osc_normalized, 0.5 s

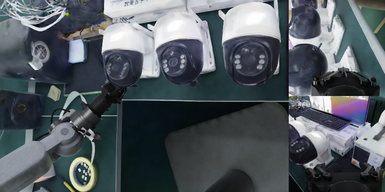R 292 -448 190, 74 31 -60, 38 -92 -1, 89. L 455 44 35, 47 -81 -36, -18 31 -93, 0. Camera 209 -290 693, 22 44 -87, -27 -83 -49

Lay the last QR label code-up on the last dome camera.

[0.000, 0.000, 0.000, 0.000, 0.000, 0.000, -1.00, 0.019, -0.032, -0.015, 0.000, 0.000, 0.000, 0.99]
